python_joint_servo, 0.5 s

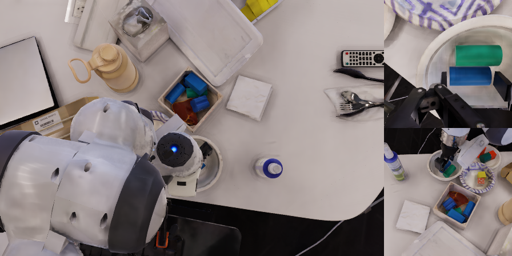R joints -3 45 -5 -143 60 185 62, 321 -156 43, -9 -11 -99, 77 -63 0, 65. Camera 338 -153 1177, 8 1 -100, 17 -98 0
arm.servo_j([-0.051, 0.780, -0.081, -2.492, 1.040, 3.235, 1.088])
arm.gripper.move(0.065)

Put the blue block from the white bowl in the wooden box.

arm.servo_j([-0.060, 0.797, -0.075, -2.481, 1.042, 3.243, 1.083])
